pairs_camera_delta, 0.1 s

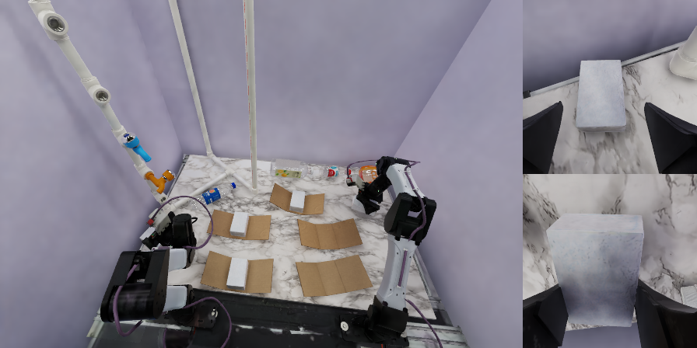R 477 145 958, -27 63 73, 41 -61 68, 61. L -399 237 829, -87 -15 47, 45 -65 62, 87. Camera 851, 2 -69 -73

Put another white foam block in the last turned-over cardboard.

R: position x=-23 y=+0 z=-41 rotation rx=+1.7 ry=+5.4 rz=+4.6 grip=-7 | L: position x=+0 y=+0 z=+0 grip=+1
